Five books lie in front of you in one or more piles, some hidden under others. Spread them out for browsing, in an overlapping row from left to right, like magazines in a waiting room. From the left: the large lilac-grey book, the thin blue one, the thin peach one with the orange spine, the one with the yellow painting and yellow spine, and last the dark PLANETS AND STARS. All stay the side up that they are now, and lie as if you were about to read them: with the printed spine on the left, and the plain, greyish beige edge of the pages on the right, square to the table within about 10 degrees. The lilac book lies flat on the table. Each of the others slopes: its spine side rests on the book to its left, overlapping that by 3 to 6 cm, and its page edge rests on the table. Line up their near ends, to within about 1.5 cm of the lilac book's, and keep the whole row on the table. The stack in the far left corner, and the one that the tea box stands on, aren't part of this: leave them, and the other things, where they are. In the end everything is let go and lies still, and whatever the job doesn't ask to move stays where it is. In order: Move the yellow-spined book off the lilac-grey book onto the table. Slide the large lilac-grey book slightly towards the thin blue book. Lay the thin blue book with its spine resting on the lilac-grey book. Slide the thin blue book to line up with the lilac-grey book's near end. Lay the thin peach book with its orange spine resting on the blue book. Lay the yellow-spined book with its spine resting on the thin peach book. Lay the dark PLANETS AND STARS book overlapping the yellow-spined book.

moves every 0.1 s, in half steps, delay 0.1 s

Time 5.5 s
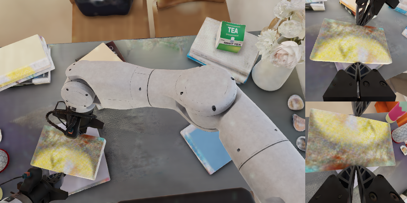C569 R438700298472591471405478522000e528614295 L432700266525582551597481482000e460636168

R482484458491492505500 L512484519506502497500
R482484458491492505500 L512484519506504499500
R482484458491494505500 L512484519506504499500
R482484458491494505500 L512484519508504499500
R482484458491494505500 L512484519508504499500
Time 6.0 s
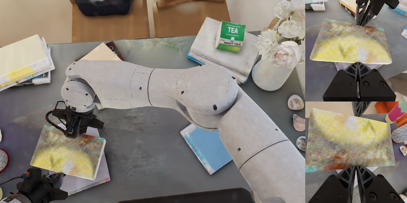C569 R439700298472591471405478522000e528613295 L432700266525582551597481483000e460636168

R480484458491492505500 L512484519506502497500
R480484458491492505500 L512484519506502497500
R480484460491494505500 L512484521508504499500
R480486460491494505500 L512484521508504499500
R490484465493496505500 L519482528508506499500
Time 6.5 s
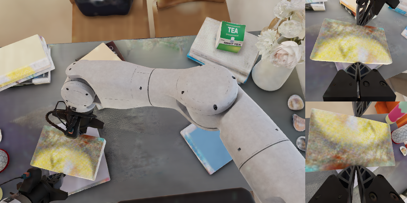C569 R439700298472591470405478522000e530613296 L432700266525583551597481483000e459636168

R499484472493498505500 L529482535508508497500
R525486489494504503500 L547482555508514497500
R546486505496510504500 L561482569508520497500
R564486519498516504500 L576480584510526497500
R576486524498518504500 L583480589512528497500
